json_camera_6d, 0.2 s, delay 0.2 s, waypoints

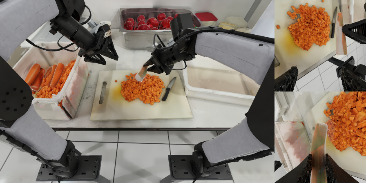R 42 -101 561, -65 18 74, 62 70 37, 23. L -103 -117 499, 58 42 70, 80 -11 -59, 67. Camera 562, 1 -61 -79
{"right": {"position": [0.042, -0.101, 0.561], "rotation": [0.449, -0.696, 0.561, 0.616, 0.695, 0.369], "gripper": 0.023}, "left": {"position": [-0.103, -0.117, 0.499], "rotation": [0.171, -0.902, 0.397, 0.798, -0.110, -0.593], "gripper": 0.067}}

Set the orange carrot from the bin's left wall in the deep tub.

{"right": {"position": [0.047, -0.128, 0.545], "rotation": [0.487, -0.733, 0.475, 0.594, 0.676, 0.436], "gripper": 0.000}, "left": {"position": [-0.043, -0.112, 0.515], "rotation": [0.176, -0.871, 0.458, 0.708, -0.212, -0.674], "gripper": 0.068}}
